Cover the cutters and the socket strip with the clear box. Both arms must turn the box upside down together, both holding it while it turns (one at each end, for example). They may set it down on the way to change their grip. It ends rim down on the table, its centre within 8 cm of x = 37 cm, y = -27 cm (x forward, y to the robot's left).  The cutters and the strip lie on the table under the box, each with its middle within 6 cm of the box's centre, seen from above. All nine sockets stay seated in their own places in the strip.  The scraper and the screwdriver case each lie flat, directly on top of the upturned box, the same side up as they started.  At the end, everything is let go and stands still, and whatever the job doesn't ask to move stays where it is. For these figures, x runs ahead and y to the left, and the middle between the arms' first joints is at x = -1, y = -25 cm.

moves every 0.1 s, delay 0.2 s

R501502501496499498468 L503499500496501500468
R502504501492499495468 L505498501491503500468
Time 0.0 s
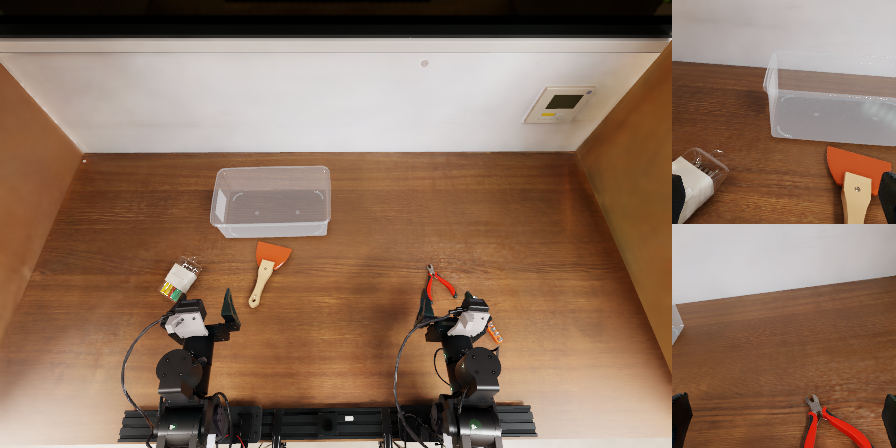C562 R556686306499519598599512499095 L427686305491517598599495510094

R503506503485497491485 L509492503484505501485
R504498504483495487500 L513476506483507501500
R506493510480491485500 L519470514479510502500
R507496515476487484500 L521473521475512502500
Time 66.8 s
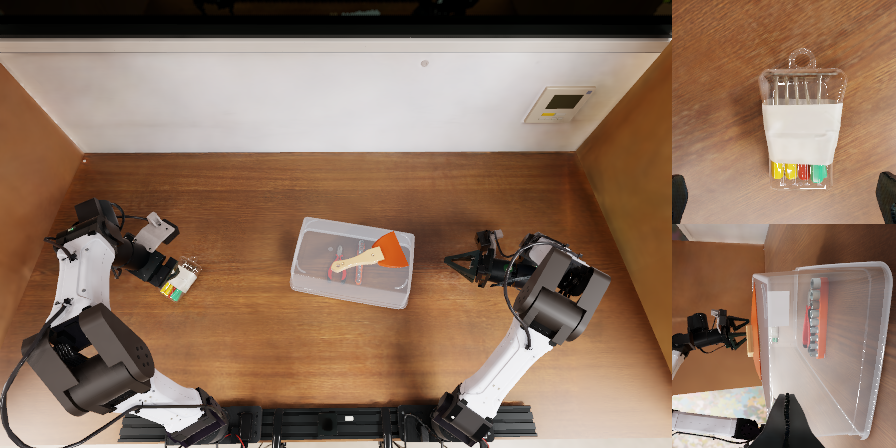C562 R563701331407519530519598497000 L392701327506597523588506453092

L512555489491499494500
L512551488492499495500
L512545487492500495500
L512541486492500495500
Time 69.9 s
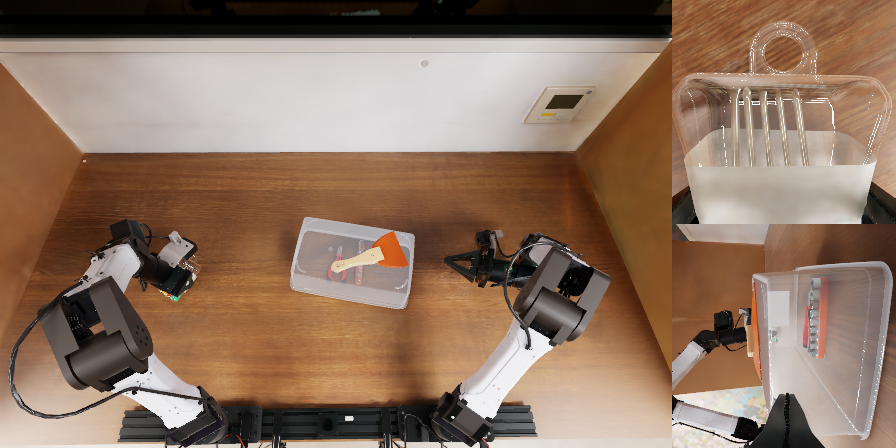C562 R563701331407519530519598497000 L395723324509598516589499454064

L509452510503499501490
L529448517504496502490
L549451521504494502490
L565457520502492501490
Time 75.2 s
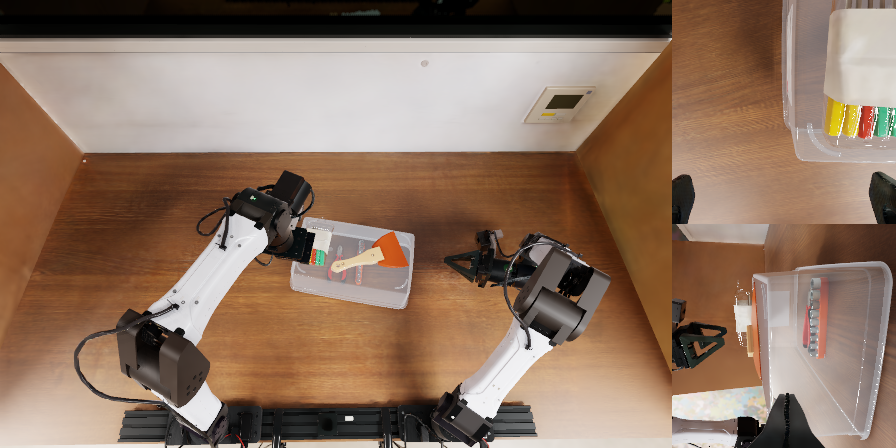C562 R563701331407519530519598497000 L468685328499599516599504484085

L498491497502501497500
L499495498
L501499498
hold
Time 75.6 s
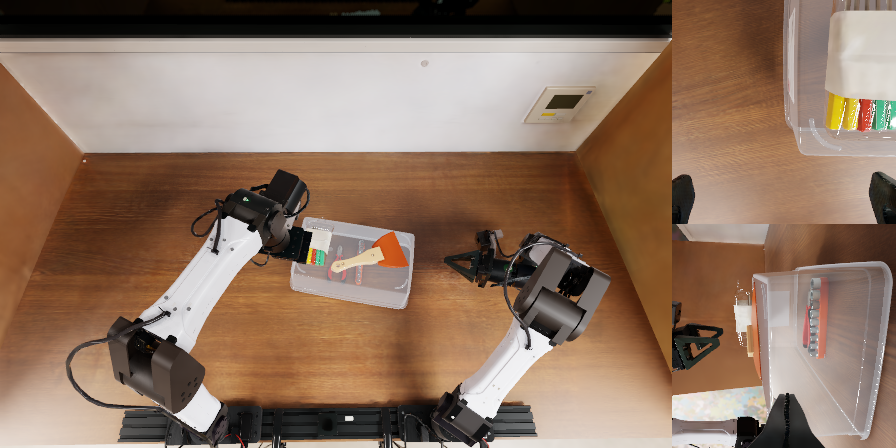C562 R563701331407519530519598497000 L467682328501598519599502483085

hold
hold
hold
R499500500499500500540
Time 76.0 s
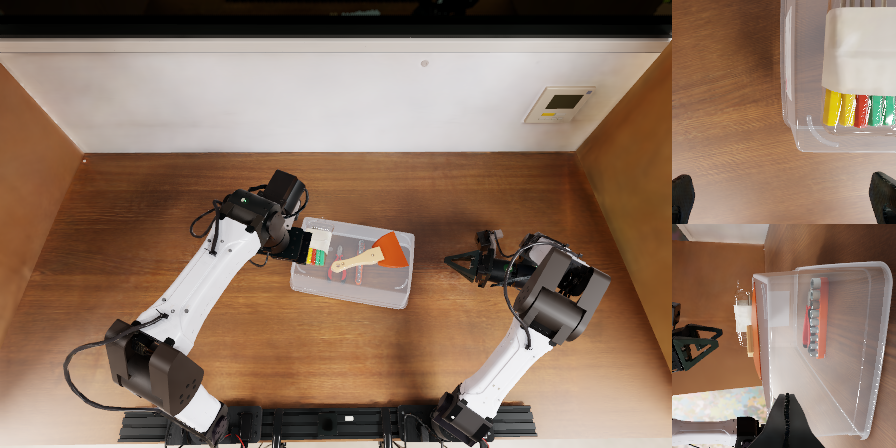C562 R563701331407519530519598497000 L467682327502598518599501483085

R500500500500500500540
R500500500500500500540
R500500500500500500521
R500500500500500500509
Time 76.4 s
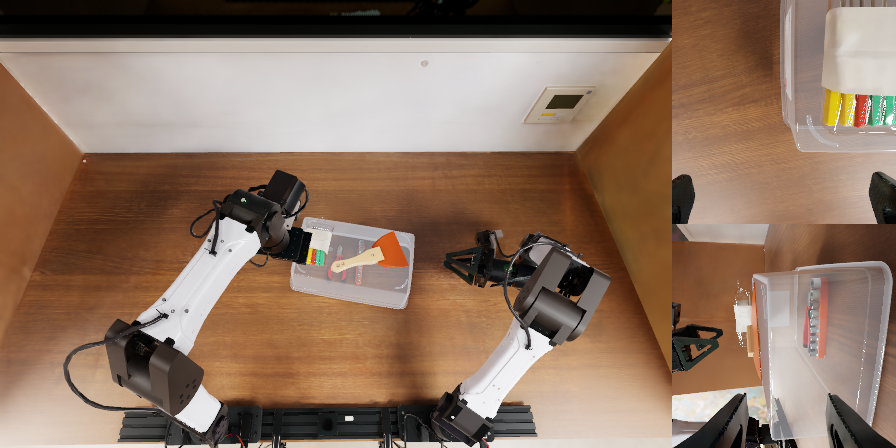C562 R563701331407519530519598497045 L467682327502598518599501483085

hold
hold
hold
hold
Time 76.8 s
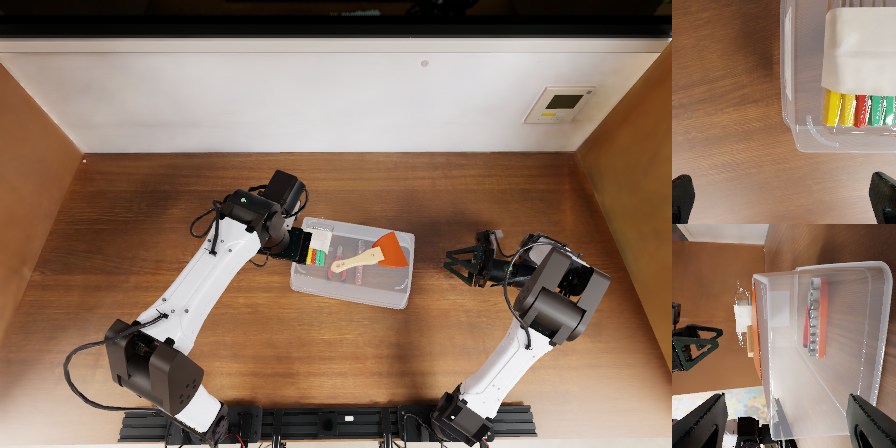C562 R563701331407519530519598497060 L467682327502598518599501483085

hold
hold
hold
hold
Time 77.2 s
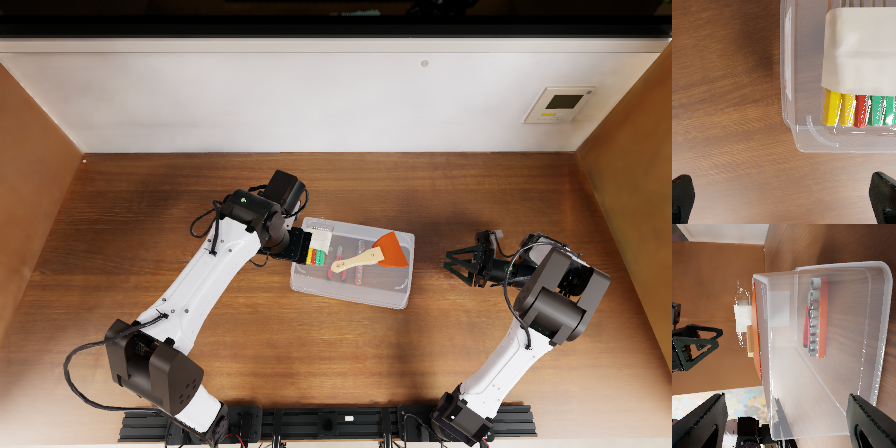C562 R563701331407519530519598497060 L467682327502598518599501483085

hold
hold
hold
hold
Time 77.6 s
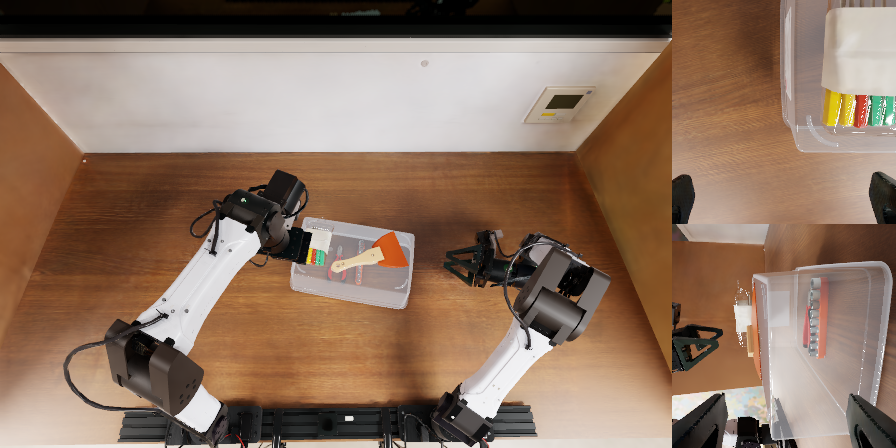C562 R563701331407519530519598497060 L467682327502598518599501483085

hold
hold
hold
hold
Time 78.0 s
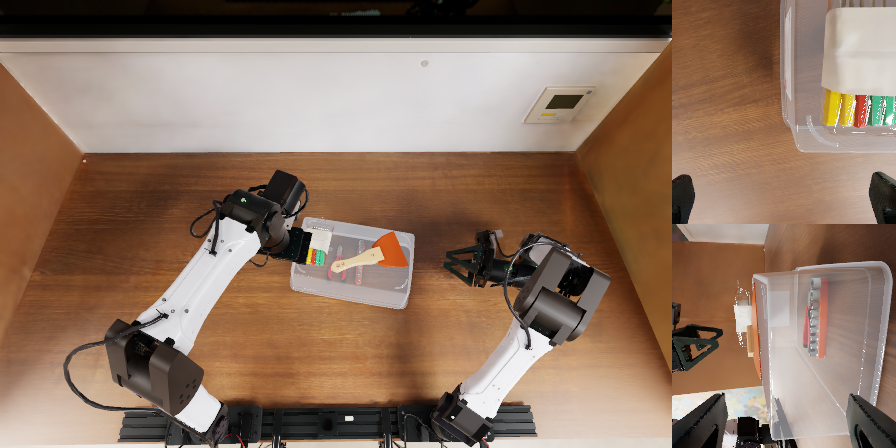C562 R563701331407519530519598497060 L467682327502598518599501483085

done
